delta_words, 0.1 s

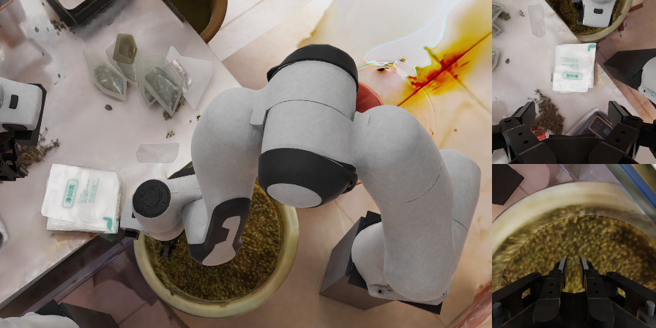R -167 1254 252, 0 100 1, 13 0 99, 17. L -382 885 330, 2 100 -1, -4 -1 -100, 85. Camera 1648, 0 95 32, 100 0 0

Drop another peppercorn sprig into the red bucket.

R right 1 near 2 ccw 1 close 1 L right 0
